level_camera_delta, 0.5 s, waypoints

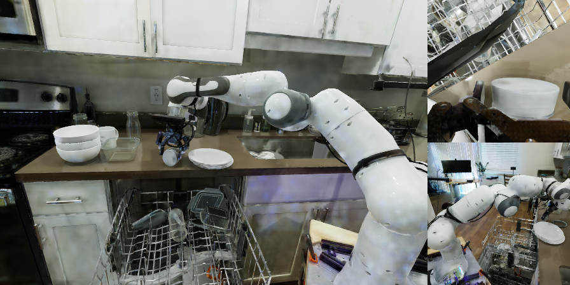R -167 381 828, -10 94 -31, -94 1 34, 84. Camera 419, 2 34 94, 100 -6 0

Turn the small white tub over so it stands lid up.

R496509507495502503501
